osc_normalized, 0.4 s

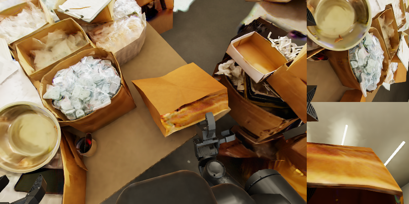R 350 -252 193, 70 -11 71, 71 -3 -70, 94. L 262 329 370, 77 -22 -60, -28 -96 0, 94. Camera 130 -26 854, 41 -6 -91, -30 -95 -8

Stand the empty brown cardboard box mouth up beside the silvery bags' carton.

[0.026, -0.003, 0.030, -0.002, -0.024, -0.010, -1.00, 0.000, 0.000, 0.000, 0.000, 0.000, 0.000, -1.00]
